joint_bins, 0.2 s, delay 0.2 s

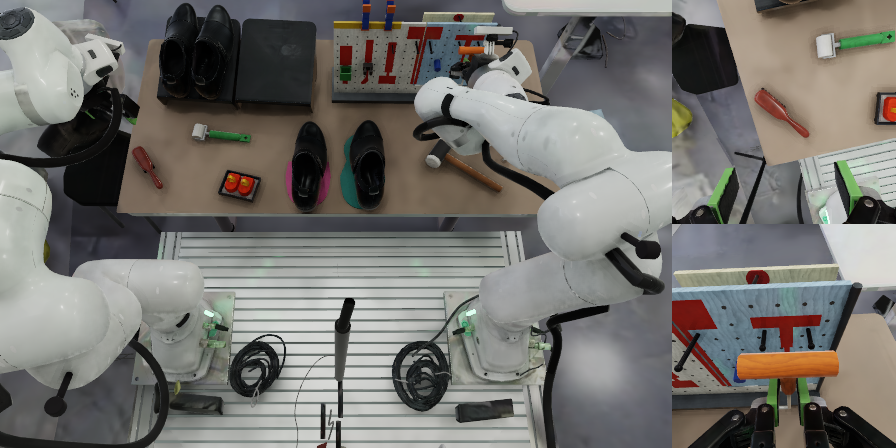R joints 15 -10 9 -148 60 203 -38, 569 -328 220, 83 -1 -56, -2 -100 0, 13. L joints -1 -40 14 -142 6 113 21, 382 506 261, 17 -3 -98, -17 -98 0, 81. Camera -262 12 1175, 39 0 -92, 0 -100 0

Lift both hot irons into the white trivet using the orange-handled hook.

127 137 125 137 121 127 130 0 128 128 128 128 128 128 128 255
